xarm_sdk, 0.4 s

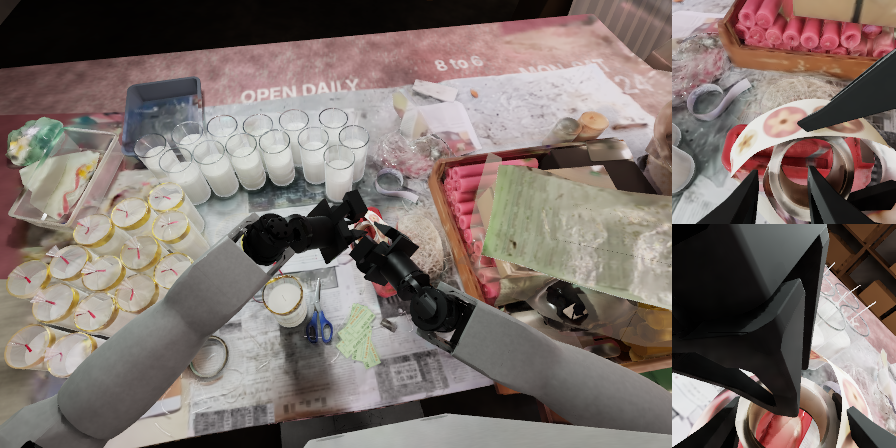R 456 -62 203, 88 33 -34, 47 -70 55, 54. L 470 -46 212, 27 -78 -57, -96 -25 -11, 30. Base. Head -10 62. Camera 172 48 802, 47 -8 -88, -16 -99 0
right.set_servo_cartesian([456.2, -62.4, 202.9, 121.9, -50.1, 84.9])
right.set_gripper_position(514)
left.set_servo_cartesian([470.1, -46.2, 211.8, -168.7, -54.6, -84.7])
left.set_gripper_position(282)
base.move(0.0, 0.0, 0.0)
head.move(-10.0, 61.9)

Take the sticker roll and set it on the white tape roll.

right.set_servo_cartesian([456.3, -62.4, 204.2, 121.3, -50.0, 85.2])
right.set_gripper_position(278)
left.set_servo_cartesian([476.7, -55.9, 208.4, -168.6, -54.4, -84.8])
left.set_gripper_position(0)
